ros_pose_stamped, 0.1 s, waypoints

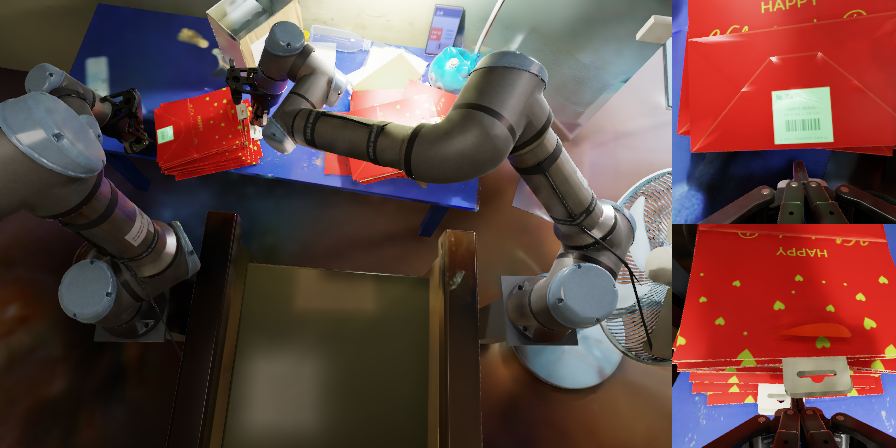R 478 216 191, -8 36 -93, 98 22 0, 0. L 418 486 184, 7 -30 -95, -98 -22 0, 0. Camera -155 -7 1258, 31 1 -95, 1 -100 0
right_pose: {position: {x: 0.4781, y: 0.2163, z: 0.1907}, orientation: {x: -0.614, y: -0.766, z: -0.119, w: 0.148}}
right_gripper: {position: 0.0000}
left_pose: {position: {x: 0.4182, y: 0.4862, z: 0.1836}, orientation: {x: 0.771, y: -0.617, z: 0.125, w: 0.097}}
left_gripper: {position: 0.0000}

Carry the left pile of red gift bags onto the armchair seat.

right_pose: {position: {x: 0.4743, y: 0.2277, z: 0.1898}, orientation: {x: -0.613, y: -0.767, z: -0.119, w: 0.148}}
left_pose: {position: {x: 0.4192, y: 0.4775, z: 0.1817}, orientation: {x: 0.767, y: -0.621, z: 0.127, w: 0.100}}
